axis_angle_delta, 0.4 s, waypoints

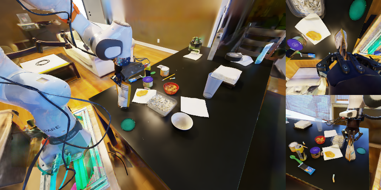R 337 131 179, -7 24 -97, -97 -23 2, 22. Camera 159 -420 575, 39 65 -66, 84 -54 -4

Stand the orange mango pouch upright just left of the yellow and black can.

position: 8.2 9.0 7.0; rotation: 0.03 -0.07 -1.00 15.2; gripper: 0.0
